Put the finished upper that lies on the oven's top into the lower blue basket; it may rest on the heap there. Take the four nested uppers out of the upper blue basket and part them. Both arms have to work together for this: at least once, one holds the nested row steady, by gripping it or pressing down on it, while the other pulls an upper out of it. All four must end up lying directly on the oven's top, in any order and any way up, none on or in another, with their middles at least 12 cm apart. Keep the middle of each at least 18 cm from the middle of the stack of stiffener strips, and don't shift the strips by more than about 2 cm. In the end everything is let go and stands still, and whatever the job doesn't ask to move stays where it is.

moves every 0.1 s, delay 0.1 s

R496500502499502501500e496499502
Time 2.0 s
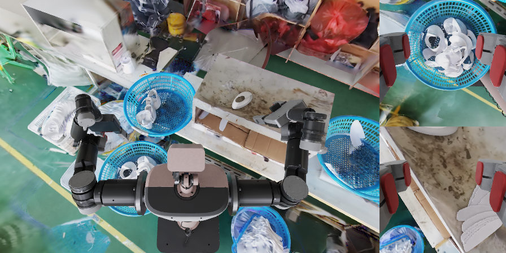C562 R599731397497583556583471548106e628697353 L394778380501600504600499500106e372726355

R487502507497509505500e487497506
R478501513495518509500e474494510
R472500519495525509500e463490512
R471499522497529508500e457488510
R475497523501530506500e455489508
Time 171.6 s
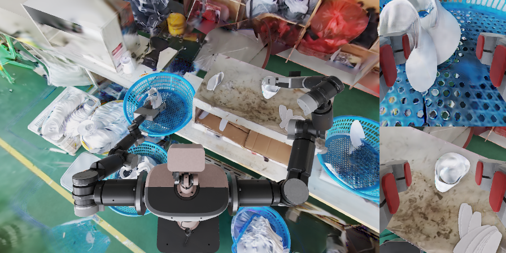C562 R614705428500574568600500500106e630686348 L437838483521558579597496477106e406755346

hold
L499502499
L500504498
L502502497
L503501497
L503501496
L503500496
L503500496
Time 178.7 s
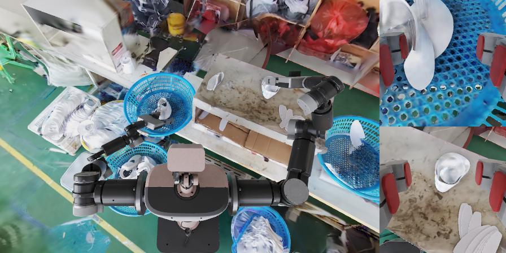C562 R614705428500574568600500500106e630686348 L457838453540570558585494448106e381758343

L503500493498503500500e504502499
L503501493498503501500e507505498
L504500494497502500500
L504500495498502500500
L503500495499502500500
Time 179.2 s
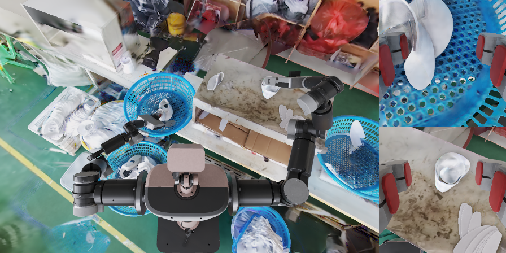C562 R614705428500574568600500500106e630686348 L458838449543573553582494443106e381756344

L502500495499502500500e504503498
L502500496499502500500e507505498
L502500497498501500500
L502501497498501501500
L502500497
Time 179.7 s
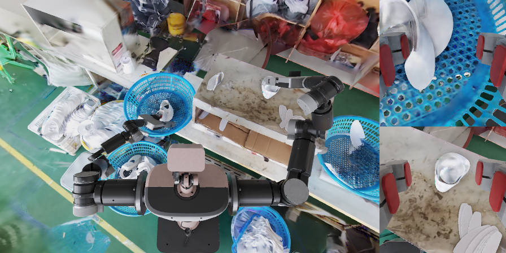C562 R614705428500574568600500500106e630686348 L459838448544575550580493440106e382757344

L502500496499501500500
L502501497499502500500
L501500498e504503498
L501500497e504505497
L502500498499501500500
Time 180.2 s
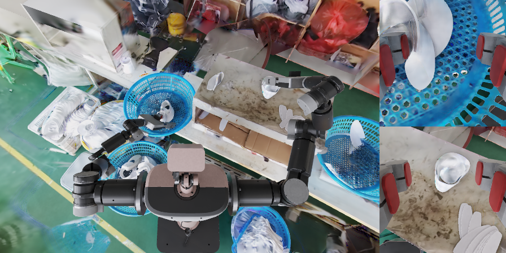C562 R614705428500574568600500500106e630686348 L460838446545575548578493438106e383756345

L501501498
L501500498
L501500497499501500500
L501500498
L501500498499501500500e504502499
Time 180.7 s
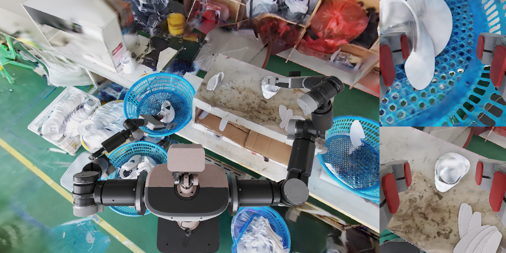C562 R614705428500574568600500500106e630686348 L461838445545576547577493437106e383756345

L501501497
L502500498
L501500498500501500500
hold
hold
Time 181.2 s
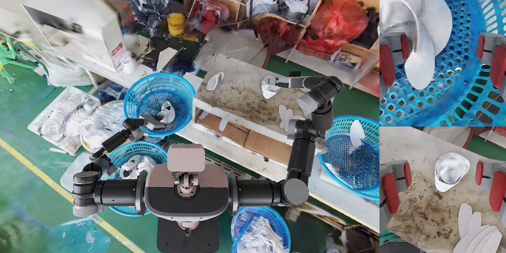C562 R614705428500574568600500500106e630686348 L461838444546576545576493435106e384756345

hold
hold
L498501499499505501500
L497501498498509503500
L496498499498510503500
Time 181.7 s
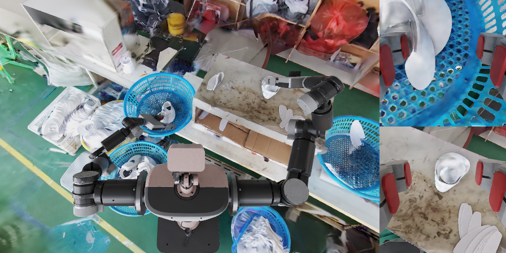C562 R614705428500574568600500500106e630686348 L461839443547577542572493431106e384754347

L496498499499510502500
L495499499499510502500
L496499499499511503500
L498492499499505501500
L500485499
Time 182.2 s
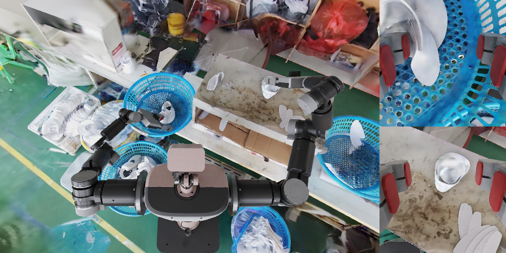C562 R614705428500574568600500500106e630686348 L458839441550581530558494419106e388743355

L494487499
L495487498
L496487498
L495488498
L496487499
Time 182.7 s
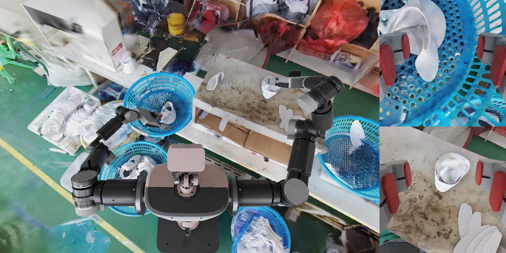C562 R614705428500574568600500500106e630686348 L456832440550581530559493419106e383742354

L496487499
L496487498
L496487498
L496489504502498500500
L497491509503495500500
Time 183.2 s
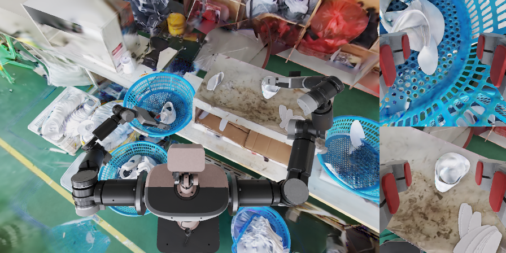C562 R614705428500574568600500500106e630686348 L453827439549582530560493420106e378741353

L498492509503495500500
L499491509503496499500
L498491510503495499500
L498495506502497500500
L499498506502497500500
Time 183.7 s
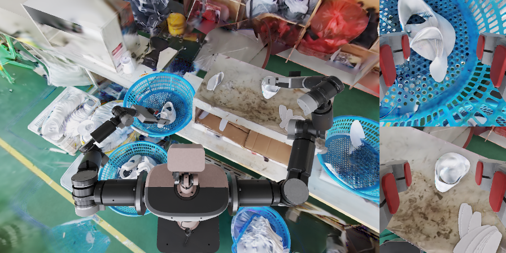C562 R614705428500574568600500500106e630686348 L452821444547579539567496426106e375742351

L499496511503495499500
L500495512503495499500
L499496512503494500500
L499496512504494500500
L501498507503497500500
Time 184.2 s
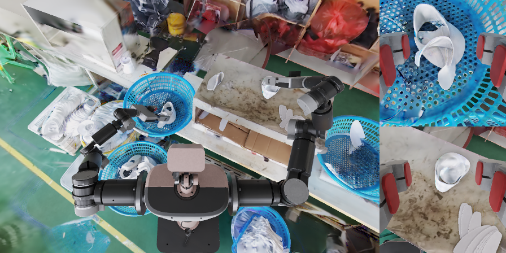C562 R614705428500574568600500500106e630686348 L451819451543576548575500434106e376746350

L500499508502496500500
L499497512503494500500
L499497513504494500500
L500498513503494500500
L500498513503494500500
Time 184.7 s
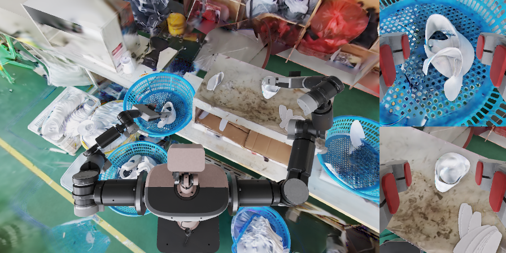C562 R614705428500574568600500500106e630686348 L451817457538573557581503442106e379750348

L501498508502497500500e509509497
L501500507502497500500
L500500511503495500500
L500501511503495501500
L500501511503495501500
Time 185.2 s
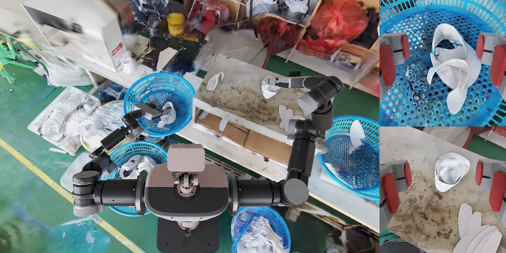C562 R614705428500574568600500500106e630686348 L451816463532570564586506450106e384754347

L500501510503496500500
L500500509502496500500
L500500506501497501500
L500500506502498501500
L500501507502497500500
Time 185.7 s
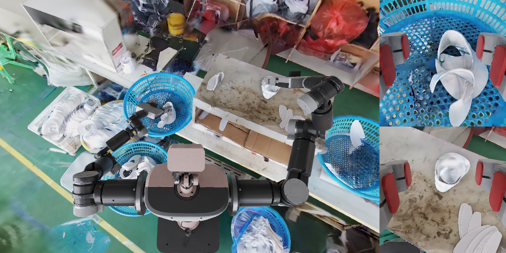C562 R614705428500574568600500500106e630686348 L451817467527568569590508457106e390756347

L501501505501497500500
L500500505501498501500
L500500505501498500500
L500500505501498500500
L500500504501499501500
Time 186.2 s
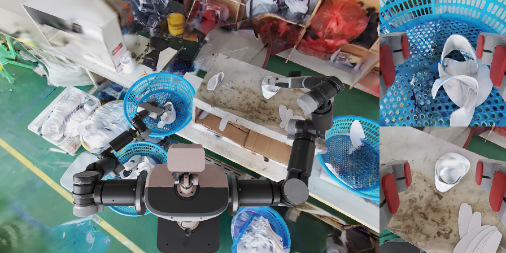C562 R614705428500574568600500500106e630686348 L450817470523566571592509462106e393757346

L500500503501499500500
L500500503501499500500
L501500503501499501500
L501500503
L500500502501499500500
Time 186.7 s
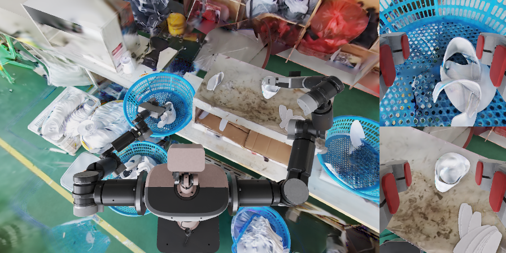C562 R614705428500574568600500500106e630686348 L450817472521565573593510465106e396757346

L499499503
L500500502501499500500
L500500502
L500500502
L500500503500499501500
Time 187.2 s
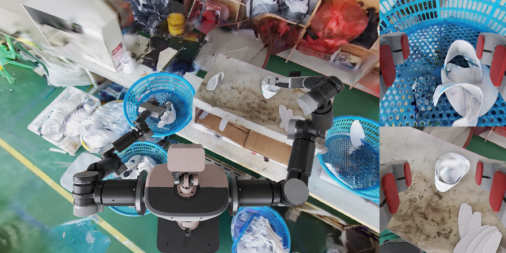C562 R614705428500574568600500500106e630686348 L450817473519564574594511467106e397758346

L500500503
L501500502501499500500
L500499502
L501500502
hold
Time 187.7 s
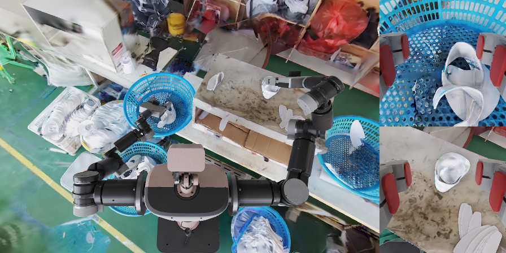C562 R614705428500574568600500500106e630686348 L450817475518563575594511468106e399758346

hold
hold
hold
L499506501501499500500
L497512502
L498514502501498499500
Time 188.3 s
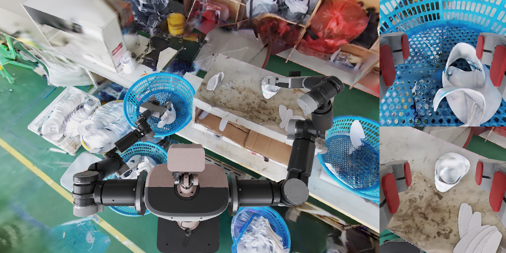C562 R614705428500574568600500500106e630686348 L450818476517563576595511469106e399758346

L497514502
L498511502
L497511503501499499500
L498512503501498499500
L499514502
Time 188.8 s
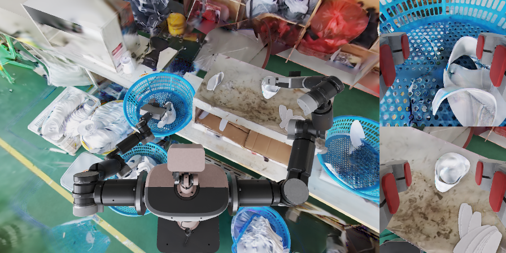C562 R614705428500574568600500500106e630686348 L449825477516561577596510472106e402760344

L499514503501499500500
L498508502
L500508501
L502511504
L502508503
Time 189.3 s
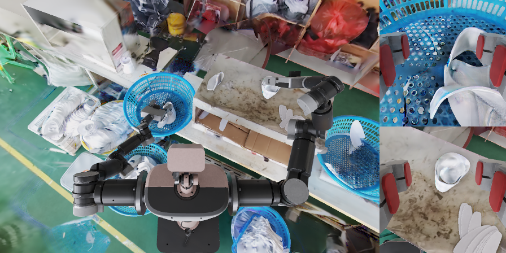C562 R614705428500574568600500500106e630686348 L448832478515561578596510474106e405759344

L502508502
L505510502499501500500
L504507501
L505501499499502501500
L508500497498504502500
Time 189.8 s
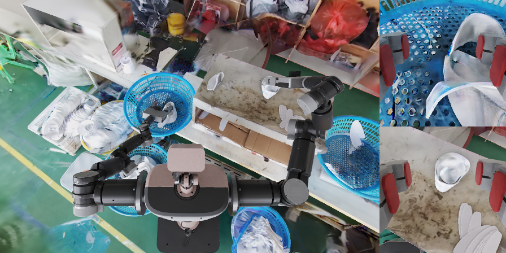C562 R614705428500574568600500500106e630686348 L450837478516562577596509473106e408757346

L509500497498504502500
L508500497499503501500
L507500497499503501500
L506501496498503501500
L505499498499503501500
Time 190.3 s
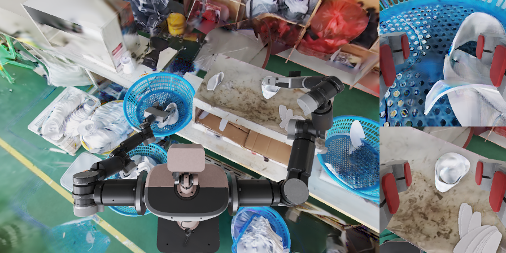C562 R614705428500574568600500500106e630686348 L455837477520565574594510466106e409755347

L504499498499503502500
L504500498499503501500
L504500498
L502500498500501501500
L502500498499502501500
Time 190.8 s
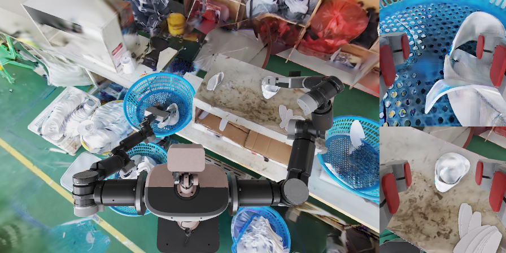C562 R614705428500574568600500500106e630686348 L457837476522566572592511463106e408754348

L503500498499502501500
L503499499500502501500
L502500499
L502500499500502501500
L502500499
